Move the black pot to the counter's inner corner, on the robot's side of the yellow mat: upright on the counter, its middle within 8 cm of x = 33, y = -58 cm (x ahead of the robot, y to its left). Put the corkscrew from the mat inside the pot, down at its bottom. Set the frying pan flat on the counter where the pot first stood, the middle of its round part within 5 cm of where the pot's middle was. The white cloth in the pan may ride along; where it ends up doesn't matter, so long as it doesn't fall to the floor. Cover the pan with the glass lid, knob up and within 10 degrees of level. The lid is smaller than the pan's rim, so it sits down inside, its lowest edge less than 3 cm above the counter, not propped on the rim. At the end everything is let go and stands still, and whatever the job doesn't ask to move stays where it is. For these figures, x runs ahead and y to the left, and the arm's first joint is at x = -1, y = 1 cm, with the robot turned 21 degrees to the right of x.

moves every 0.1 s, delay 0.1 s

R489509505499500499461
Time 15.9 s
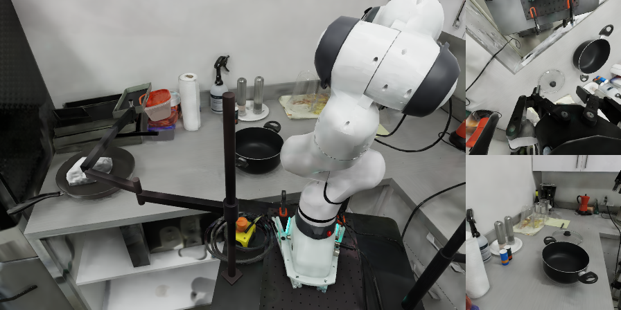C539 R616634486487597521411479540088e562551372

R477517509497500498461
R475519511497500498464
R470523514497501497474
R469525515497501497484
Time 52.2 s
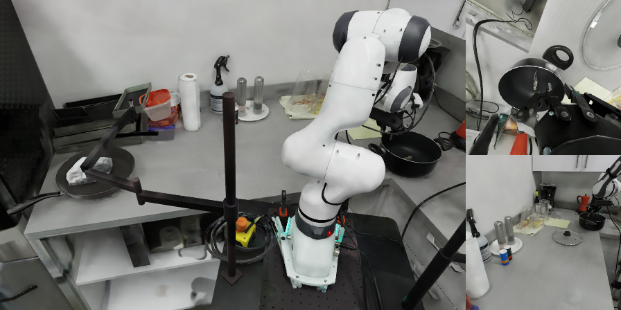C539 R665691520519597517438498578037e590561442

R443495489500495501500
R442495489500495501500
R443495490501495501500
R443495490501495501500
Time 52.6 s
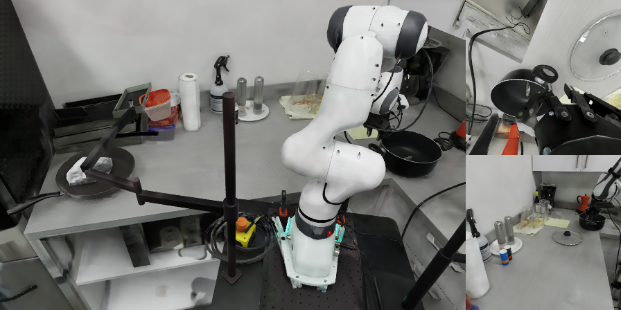C539 R651692519516597517433498575037e585557439

R443495490501495501500
R444495489501495501500
R444495490501495501500
R444495490501495501500
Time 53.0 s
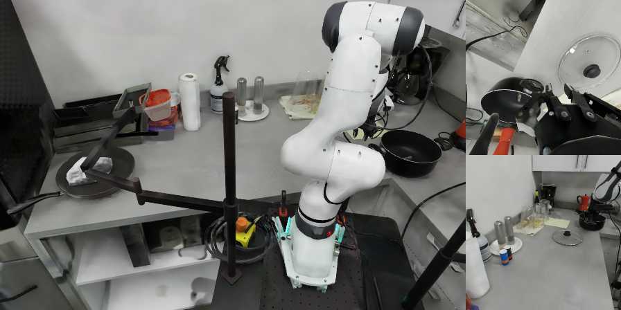C539 R636692519514597519429496571037e581555436

R445495490501495501500
R444495490501495501500
R444496490501494501500
R445496490501495501500
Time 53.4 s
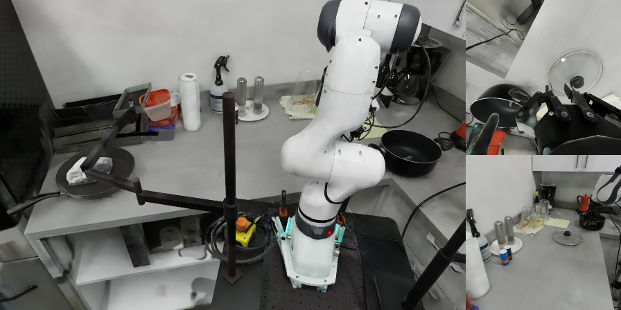C539 R621693519511597519426495567037e577553433

R446496490501495501500
R446496490501495501500
R447495491501495501500
R446495491501495502500
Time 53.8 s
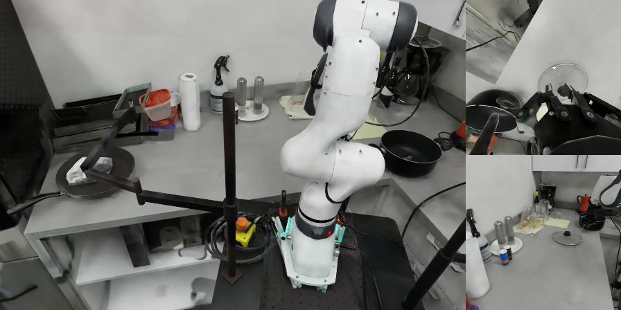C539 R606694518509598520422494562037e574551431

R446496491501494502500
R447496491501495501500
R447496490501495501500
R447496490501495501500
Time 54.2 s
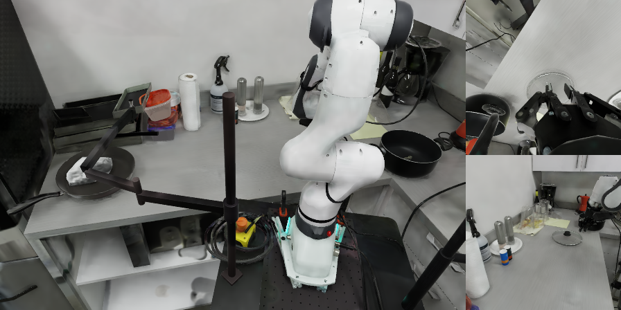C539 R591695518506598520419493558037e571550430

R448496490501495501500
R449496491501495501500
R449497491501495501500
R450497491501495501500
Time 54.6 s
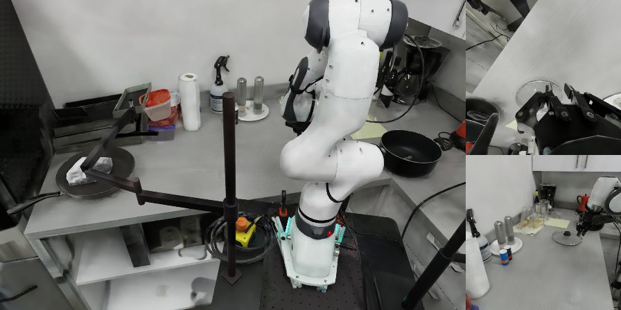C539 R576695517503598521416491553037e568550429

R449497491501495501500
R449497491501495501500
R450498491501495501500
R450498491501495501500
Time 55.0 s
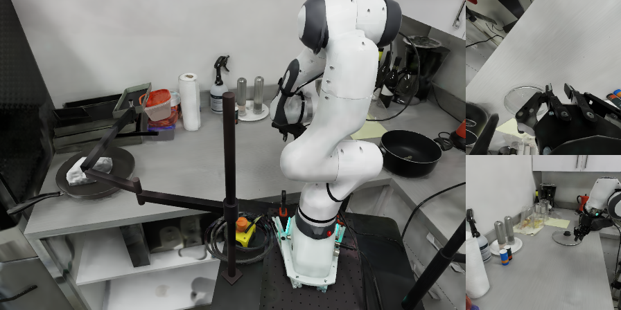C539 R561696517500598521413490548037e565550429

R450499491501494501500
R451500492501494502500
R451501493501495502500
R451503494501495502500
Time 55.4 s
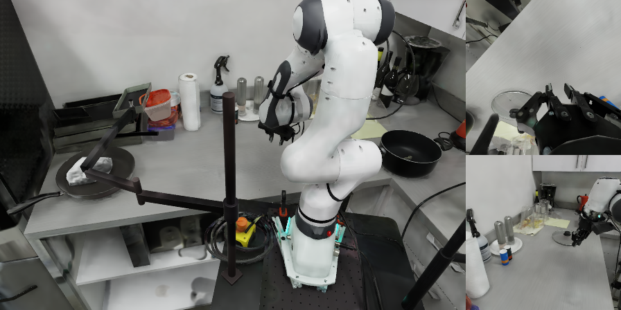C539 R546696516498598522410488543037e562550429

R451504495501495502500
R450504496501495502500
R449504498500494502500
R450504499500494502500
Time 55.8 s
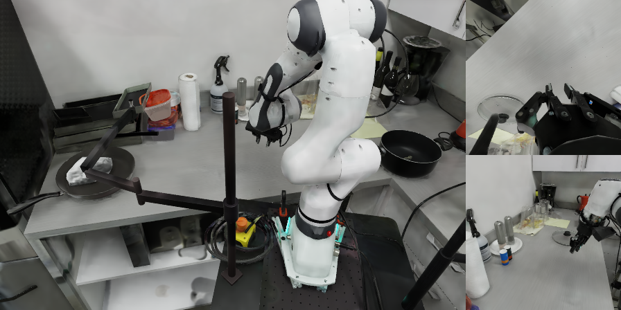C539 R532696514494597522408486537037e559550430

R449504500500494503500
R449505500500494503500
R449505500500494504500
R448505500500494505516
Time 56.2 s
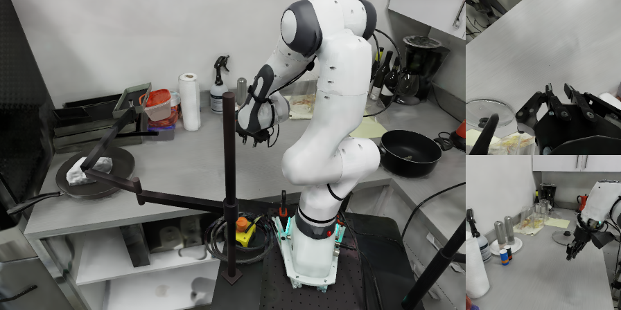C539 R517697514490597522406484530037e555552433

R447505500500494505516
R448505500500493505512
R448505500500492506500
R448505500500492506500
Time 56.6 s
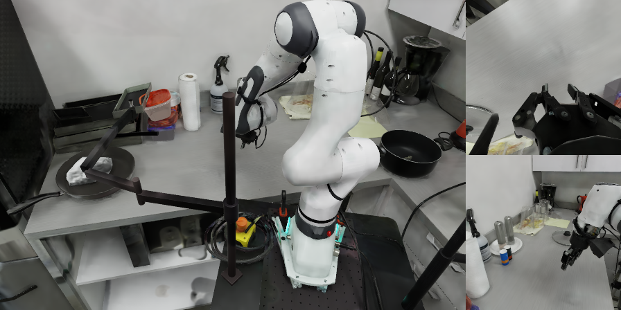C539 R503698514484596521405479525052e552554437

R449505501500491506500
R449505502500491507500
R449505502500491508500
R450505502500491508500
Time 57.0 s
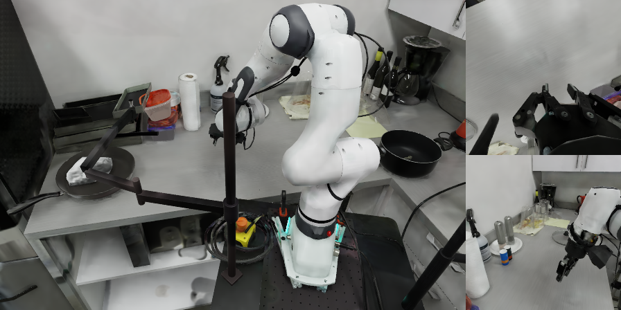C539 R487699513477595519405474517052e549557441

R450506502500490508500
R449505502500490509500
R448505502500490509500
R447504503500490510500
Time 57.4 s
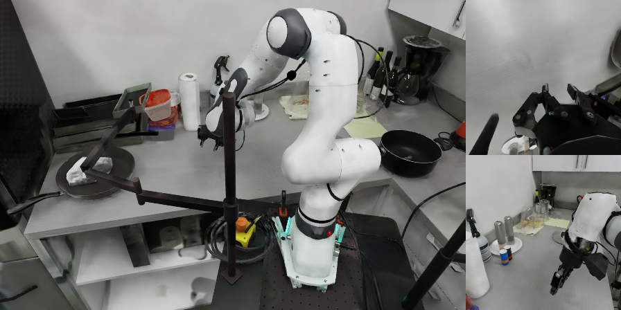C539 R473700512468593517406467508052e548561448

R447504503500489510500
R447503502500489510500
R446503502500489511500
R445503502500489511500
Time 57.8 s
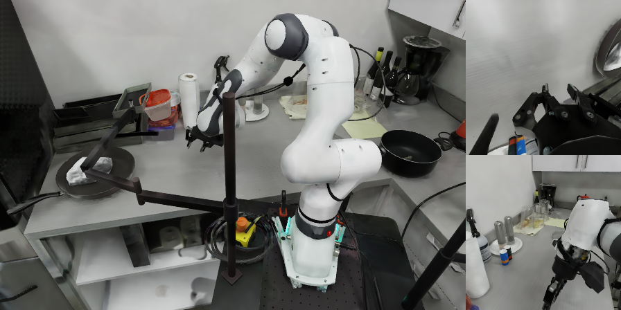C539 R459701512459590513409459498052e547567455

R445502503501489511500
R445502503501489511500
R445502503501489511500
R445501503501489511500
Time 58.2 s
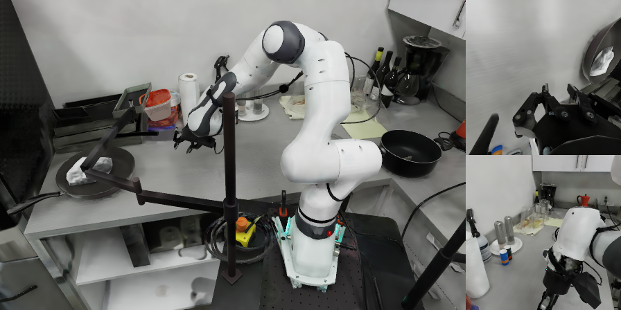C539 R444703512450586509413451490052e546575462

R445501503501489511500
R444500503501489511500
R445500503500489511500
R445500503500488510500
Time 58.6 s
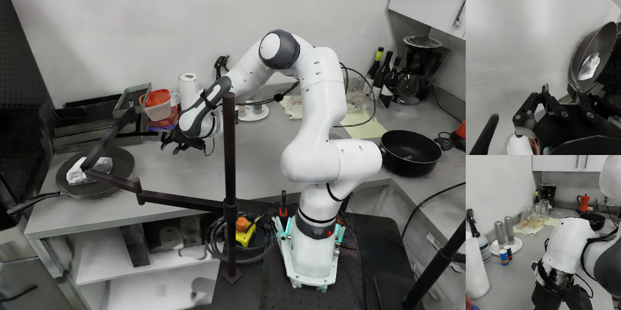C539 R430704511442581504420443481052e544585469

R445500502500488510500
R459499503500491507500
R462499503500492507500
R464499502500492506500
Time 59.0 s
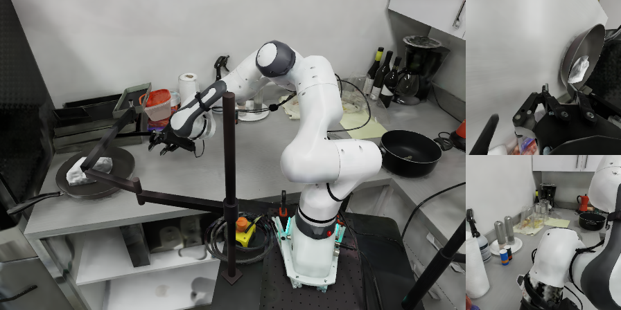C539 R417705511435576498427437475052e542596474

R464497501501492506500
R472496501501493505500
R475496501501494504500
R478496501501494503500
